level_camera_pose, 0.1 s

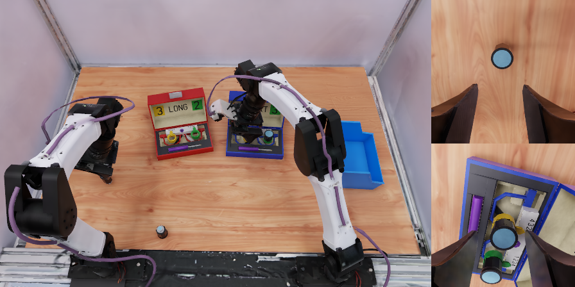R 81 872 584, -34 94 -8, -16 3 99, 56. L -331 839 445, -43 90 1, 2 0 100, 50. Camera 942, -2 85 53, 100 2 0
R520718396466594492484503599056 L417710361457590501502500600050

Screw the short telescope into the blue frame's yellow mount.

R520718396467594493484502599016
